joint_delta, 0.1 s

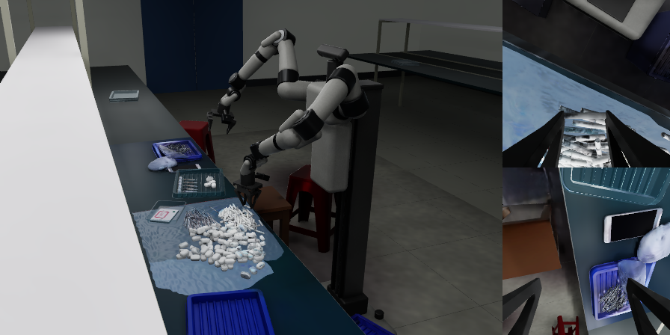R joints -9 137 -34 -119 17 -11 -27, 286 -532 189, 21 -13 -97, 97 -10 23, 84. L joints -63 25 -94 -102 -25 14 -61, 324 -24 28, -1 -1 -100, -45 89 0, 40. Camera 928 1629 824, -33 -88 -34, -94 35 0

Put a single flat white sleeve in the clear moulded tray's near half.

R500500500500500500500501 L469500528463535551467495
